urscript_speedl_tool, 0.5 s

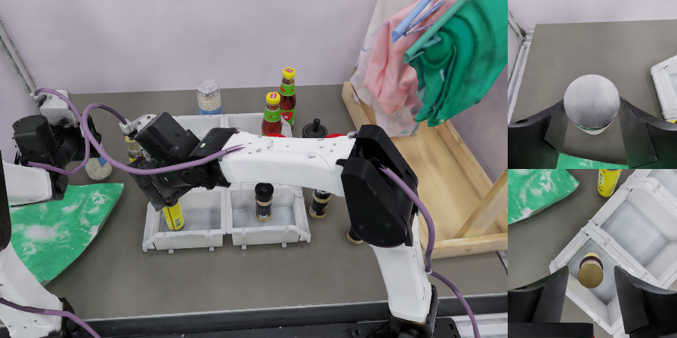R -177 623 473, -52 70 49, 69 0 72, 62. L -396 635 638, -3 25 97, 100 0 3, 59. Camera 765, 0 76 65, 100 0 0

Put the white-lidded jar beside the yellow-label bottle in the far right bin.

speedl(in_tool([0.002, 0.002, 0.000, 0.00, 0.00, 0.00]), a=5) # right
rq_move(39) # right
speedl(in_tool([0.002, -0.001, 0.000, 0.01, 0.00, 0.00]), a=5) # left
rq_move(199) # left
